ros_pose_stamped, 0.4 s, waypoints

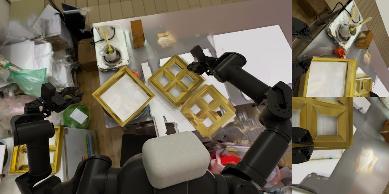R 607 -181 117, 39 28 -88, 72 -68 11, 2. L 369 431 255, 59 -43 -68, -59 -81 1, 35. Camera 155 69 1102, 23 1 -97, 5 -100 0
right_pose: {position: {x: 0.6067, y: -0.1811, z: 0.1170}, orientation: {x: -0.883, y: -0.397, z: -0.245, w: 0.049}}
right_gripper: {position: 0.0021}
left_pose: {position: {x: 0.3686, y: 0.4308, z: 0.2548}, orientation: {x: 0.873, y: -0.282, z: 0.377, w: 0.126}}
left_gripper: {position: 0.0346}

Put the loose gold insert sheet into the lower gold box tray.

right_pose: {position: {x: 0.6064, y: -0.1806, z: 0.1055}, orientation: {x: -0.883, y: -0.398, z: -0.244, w: 0.048}}
right_gripper: {position: 0.0000}
left_pose: {position: {x: 0.3685, y: 0.4310, z: 0.2545}, orientation: {x: 0.873, y: -0.282, z: 0.377, w: 0.126}}
